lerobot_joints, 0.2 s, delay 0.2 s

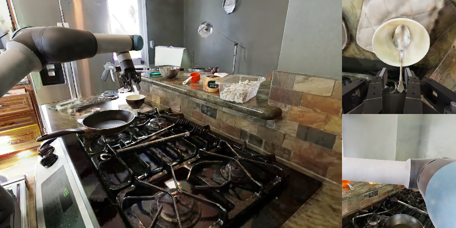R joints -145 -28 29 -77 -115 -62, 644 494 130, 7 -47 -88, 98 17 -1, 32. Camera 172 -536 392, 53 77 -35, 82 -57 -1
{"j1.pos": -144.5, "j2.pos": -28.2, "j3.pos": 28.5, "j4.pos": -76.6, "j5.pos": -115.2, "j6.pos": -61.6, "grip.pos": 37}

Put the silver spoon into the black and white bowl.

{"j1.pos": -142.0, "j2.pos": -32.8, "j3.pos": 27.0, "j4.pos": -69.8, "j5.pos": -114.4, "j6.pos": -58.9, "grip.pos": 100}
